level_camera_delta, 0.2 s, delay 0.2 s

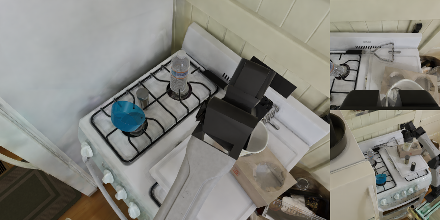R 172 522 242, 49 74 47, 68 1 -73, 3. Camera 815, 0 88 47, 100 -1 0

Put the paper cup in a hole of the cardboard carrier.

R557508466490507491498
